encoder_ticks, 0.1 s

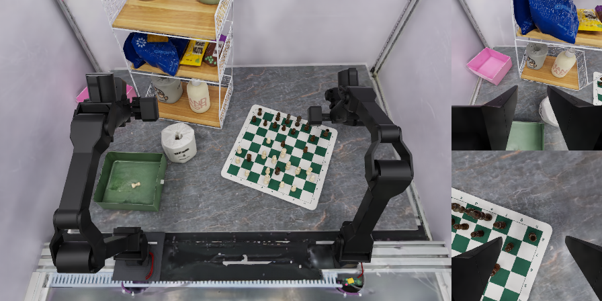R joints -1 108 82 -44 0 -1, 430 -316 84, 34 0 -94, -1 -100 0, 86. L joints 0 70 74 -44 -1 -1, 353 307 286, 76 2 -65, 3 -100 0, 39. Camera -172 13 946, 49 3 -87, 1 -100 -3
2031,3281,2985,1544,2047,2041,86,2043,2848,2893,1544,2033,2034,39

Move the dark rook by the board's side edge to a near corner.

2031,3281,2985,1544,2047,2041,85,2043,2848,2893,1544,2033,2034,40
